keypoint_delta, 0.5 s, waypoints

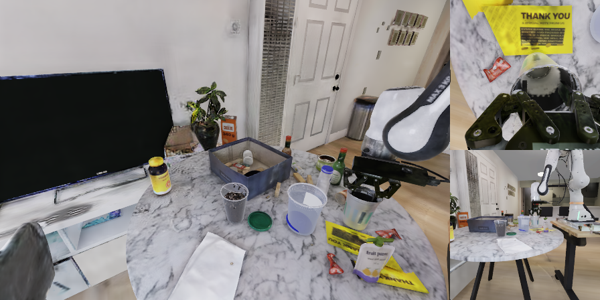R 431 422 463, 1 100 -1, -84 1 55, 53. Camera 529, -1 45 89, 100 3 0

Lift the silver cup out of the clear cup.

R497507509490500511509498500
